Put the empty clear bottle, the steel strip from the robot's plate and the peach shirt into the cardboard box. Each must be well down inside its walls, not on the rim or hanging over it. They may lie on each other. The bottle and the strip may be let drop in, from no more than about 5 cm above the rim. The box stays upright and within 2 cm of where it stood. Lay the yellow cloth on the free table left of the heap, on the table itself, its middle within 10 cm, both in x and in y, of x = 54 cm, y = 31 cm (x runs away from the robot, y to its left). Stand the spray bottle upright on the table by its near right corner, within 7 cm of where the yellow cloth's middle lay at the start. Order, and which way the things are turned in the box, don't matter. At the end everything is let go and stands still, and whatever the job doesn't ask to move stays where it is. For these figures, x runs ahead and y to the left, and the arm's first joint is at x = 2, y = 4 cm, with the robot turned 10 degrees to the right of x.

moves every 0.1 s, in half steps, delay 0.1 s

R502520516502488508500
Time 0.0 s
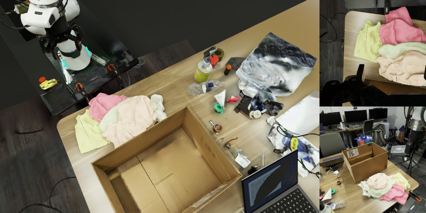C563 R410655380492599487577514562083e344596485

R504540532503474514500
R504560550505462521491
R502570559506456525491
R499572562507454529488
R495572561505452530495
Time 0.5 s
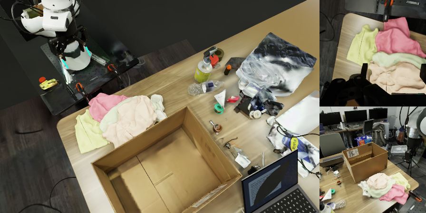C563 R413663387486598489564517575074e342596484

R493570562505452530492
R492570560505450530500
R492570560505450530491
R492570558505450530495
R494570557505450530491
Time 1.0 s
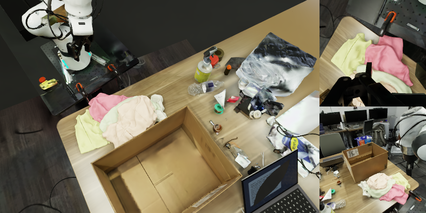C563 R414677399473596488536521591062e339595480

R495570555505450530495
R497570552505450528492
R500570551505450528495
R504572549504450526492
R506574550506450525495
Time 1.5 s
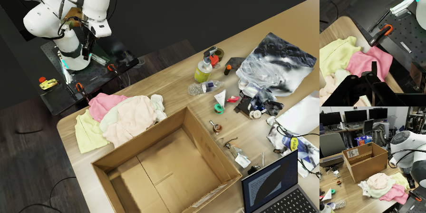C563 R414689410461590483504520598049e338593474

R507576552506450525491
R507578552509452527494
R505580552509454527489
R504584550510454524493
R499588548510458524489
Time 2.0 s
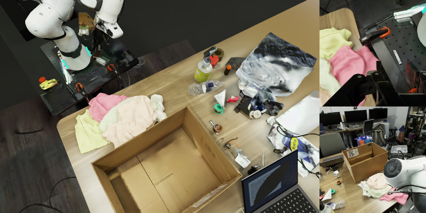C563 R414702420453584472471515595034e345587466

R496592542510460522494
R490594533507464521500
R485594524507466519500
R478594512506470517500
R474594504504476516500
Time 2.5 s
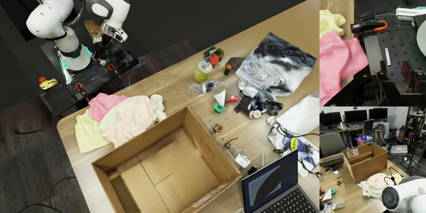C563 R413718427450579465449505586025e361581460

R480570501502484510500
R481562497501490506500
R484554492500494502500
R483552488
R485542487498498500500
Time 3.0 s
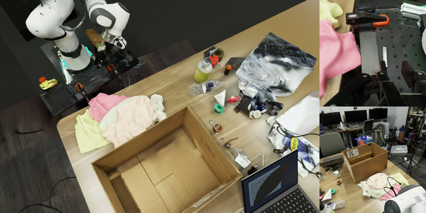C563 R409731427449577462440500580025e377579454

R485536489
R487532491
R489528490
R492524492
R492522492
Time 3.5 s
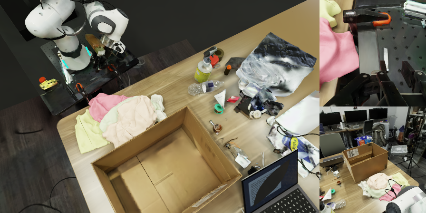C563 R407736425448576462440499580025e386580449

R492522492
R491522490
R492516492
R494512493
R497508495
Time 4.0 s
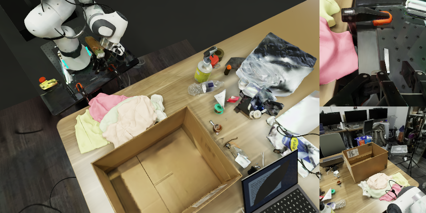C563 R405739425448576461439499580025e391581447

R499504494
R500504494
R500502494
R499502494
R497502497
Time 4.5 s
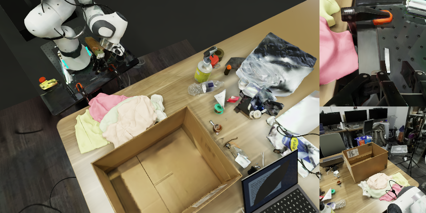C563 R405740424448576461440500580025e391581446

hold
hold
hold
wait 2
R489510490500496500500
R479522482
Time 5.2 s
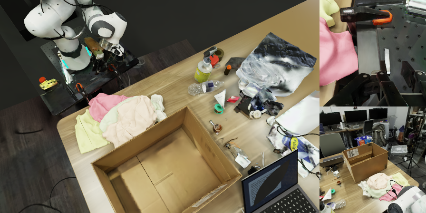C563 R405740424449577461440500580025e392581445

R478522485
R473526490
R476528494
R478526493
R476524496
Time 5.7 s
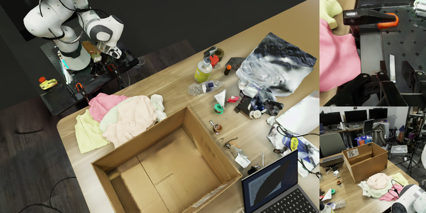C563 R402743420451577459438502578025e394582442

R481522497
R483520498
R488518501
R492516502
R499514502
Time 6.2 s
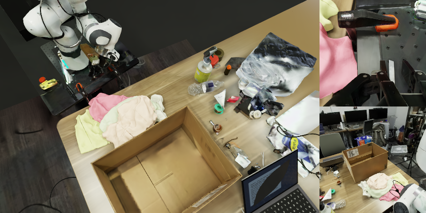C563 R399746419450577460438501579025e398583437

R502512501
R504510501
R506510500
R506508500
R508508500
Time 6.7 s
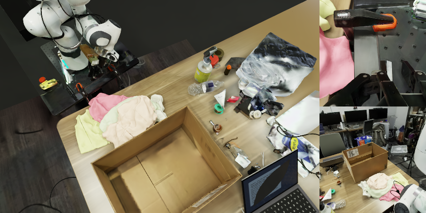C563 R398748419450577460438501579025e400584436

R508508498
R508508498
R506508499
R504506499
R502504500500500502492
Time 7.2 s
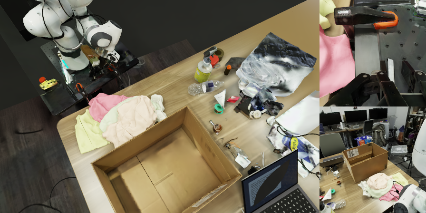C563 R399749419450577461439500579025e401584435

R500502500500498502492
R500500498498498500491
R500496500e495498503
R500496500500498500493
hold
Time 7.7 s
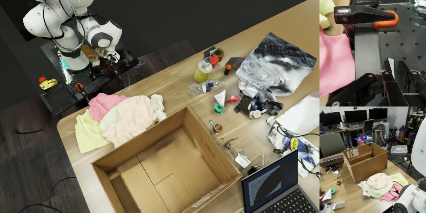C563 R399749419450577461438500579013e402585434

R500500500
hold
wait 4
R500502500500500500491
R500502500500500500491
R500502500500500500492
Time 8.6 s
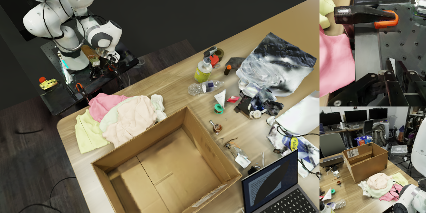C563 R399749419450577461438500579008e402585434

R500502500500500500492
R500502500500500500492
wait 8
R512486497
R521472493
R537450485500504500492
R548428476498506500492
R550414461496516501492
R546406454496524501492
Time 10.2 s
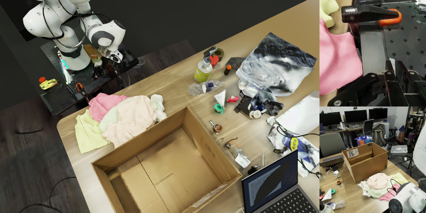C563 R404745418448578464442499581008e398583437

R544406452498530500492
R542410453502534500492
R542416454506530499492
R546420460509526496492
R551424465513518493492
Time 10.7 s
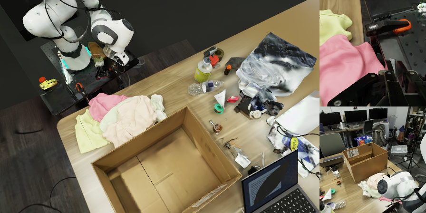C563 R414731408444578472458502591008e387580444

R554426470516510490492
R557428473517504487492
R558428475517500485492
R558428477518500483492
R558428477518498483492
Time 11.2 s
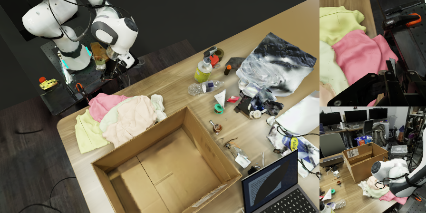C563 R425720399450584481464500593008e382579445

R561428479518498483492
R561428479519498485492
R564430482521498485492
R564432482521496485492
R566434482522496482492
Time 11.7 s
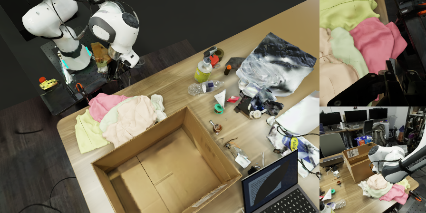C563 R437709390460591486463498593008e378579446

R566434484522496482492
R567436481520496483492
R569440481521496485492
R571444478521494485492
R575450477521494485492
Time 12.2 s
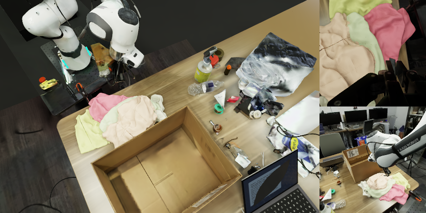C563 R448698382472596492462496592008e378579445

R576454473521492485492
R578458472519492485492
R579460468519492487492
R579462468517492487492
R580464466517490487492
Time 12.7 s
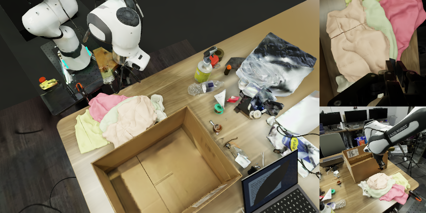C563 R460690371482598496460496591008e383580440

R582466463515490486492
R581470461515488486492
R581472459513488486492
R581476459514488488492
R582478457512488489492
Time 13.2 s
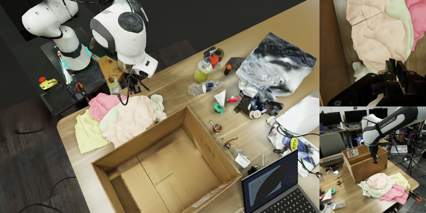C563 R471685359490599497456498590008e389582432

R582482455512488489492
R582484455510488489492
R581486453510486489492
R581488451508486490492
R581490451508486490492
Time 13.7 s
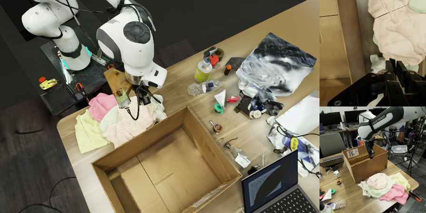C563 R481682345496600496453502588008e397586424

R580494449506486490492
R580496449506486490492
R580500449505486488492
R582508447503486489492
R582514447503484489492
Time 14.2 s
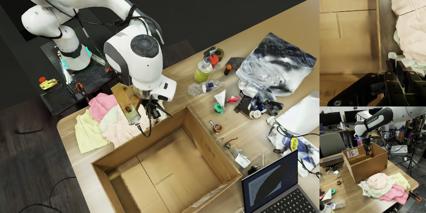C563 R491682330500600492450506586008e405592415

R582526449501484487492
R583534451501484487492
R569528471501486489492
R565530480501488489492
R560528485501488489492
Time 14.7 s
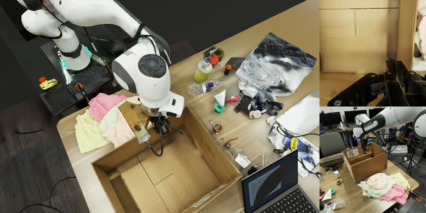C563 R498688318503599490446511583008e412600407

R557526490501488489492
R552520495501488489492
R548518501502488491492
R545516505504490491492
R543512508504490491492
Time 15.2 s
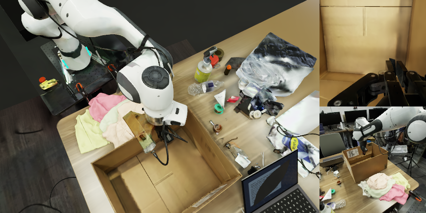C563 R502693312506599488444514582008e415605403

R542512510504490491492
R540510513504490491492
R541510515504490491492
R541510515504490493492
R539506517504490493492
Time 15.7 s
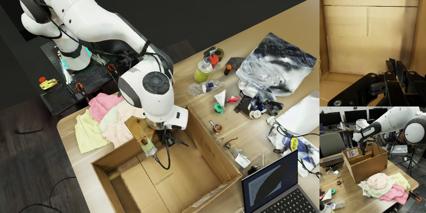C563 R504696310507599487444515581008e416607401

R538502519504492493527
R536498522504492493527
R533496525504492493525
R533494525504492493516
R531496525504492493507
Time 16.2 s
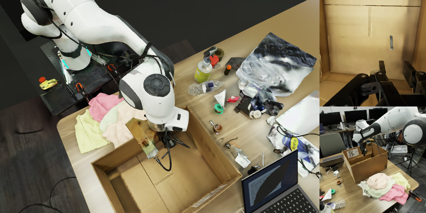C563 R504697309508599486443516581029e417608401

R529496524505494495500
R518498516505496495500
R508498508
hold
hold
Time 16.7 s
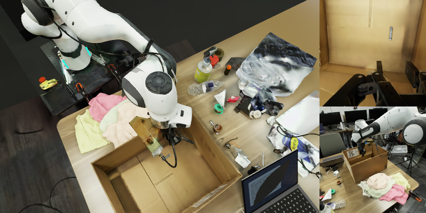C563 R509697312511599488441516579036e417608401

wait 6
R482496517500498502500
R463490534501494504500
R443484551503492505507
R426476566503490505507
R415468575503490505508
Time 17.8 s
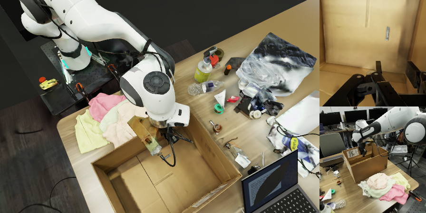C563 R506697314510599490439514578040e415606402

R411466580503490505500
R407470583503490505506
R408476585501490504500
R406486585501490504508
R408494585501490504500
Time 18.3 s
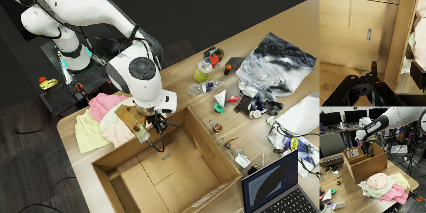C563 R494692325507599493434510574050e406595409

R407506583503490503506
R411514580503488503500
R414526577501488504500
R417534572501488504500
R424542568501490504500
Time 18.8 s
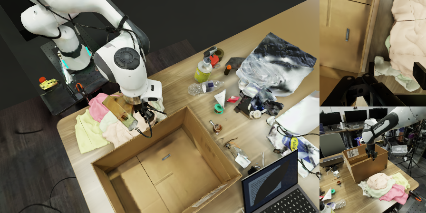C563 R481695336504600497428505569057e399588418

R428548565501490504500
R432554560500490502500
R435558555500490502500
R441562552500490502500
R444564549500492502500
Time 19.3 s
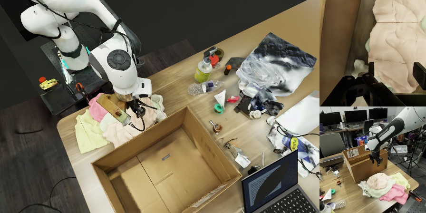C563 R470706346501600499424502565057e395586421

R451566543500492502500
R458568537499492502500
R469548524
R477548516
R482546509
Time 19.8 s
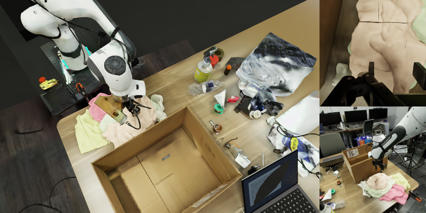C563 R463718352500600501421499562057e395586421

R483546506
R484540504
R486534501
R489528499
R489524499
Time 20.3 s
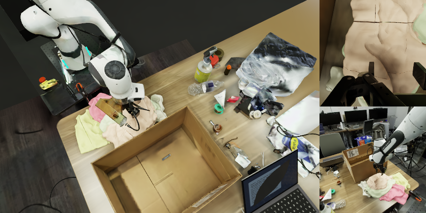C563 R462726354500600502421499562057e397587418

R489522499
R489522499
R489522497
R489520497
R489514497
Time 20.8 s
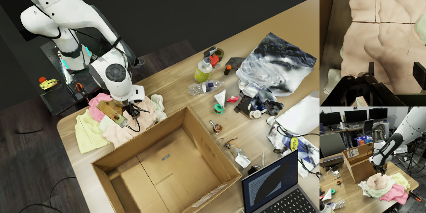C563 R462730354501600501421500561057e398589416

R489508499
R491502498
R491500498
R491500498
R491500498
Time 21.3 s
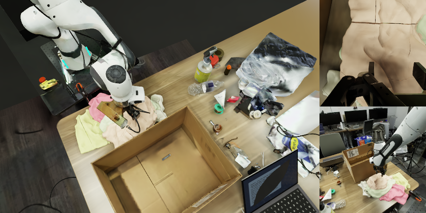C563 R462731354500600501421500561057e399589415

R491500498
R492500500
R494498501
R496496501
R498496500
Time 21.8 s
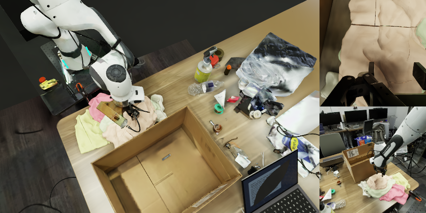C563 R461732354500600500420500560057e399589415

R498494500
R498494500
R498496500
R498496500
hold
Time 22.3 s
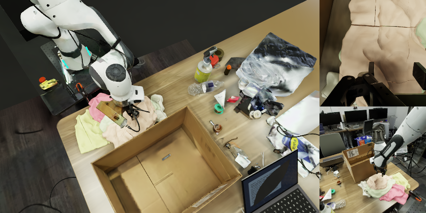C563 R461731354500600499421500561057e399589416

hold
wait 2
R498526500502502500500
R496550499
R497564497502504500500
R500574494
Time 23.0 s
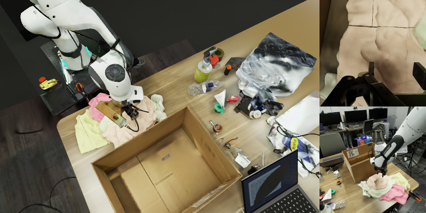C563 R460733354500600500421500561057e399589415

R504572493
R506566492500504500500
R508560490
R510558489
R512556489
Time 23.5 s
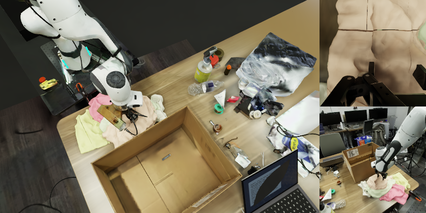C563 R459743355500600500422500563057e403593410

R511556487
R513556486
R513554486
R513544486500500500460
R513532486500500500460
